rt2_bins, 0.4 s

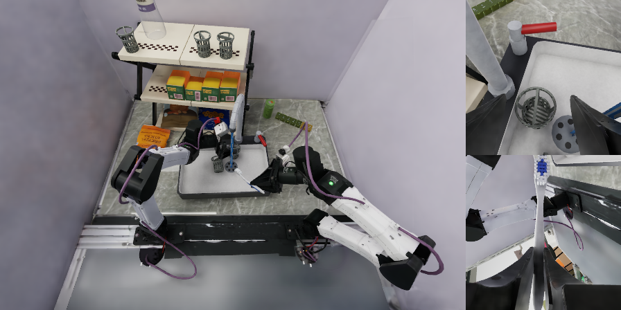R 126 -63 237, 26 85 -47, -29 -39 -87, 13. L 354 4 136, 21 -96 -18, -98 -22 2, 76. Camera -131 33 864, 51 -3 -86, -3 -100 2

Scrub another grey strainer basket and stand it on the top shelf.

0 128 128 128 128 128 128 255 132 122 119 128 128 128 28
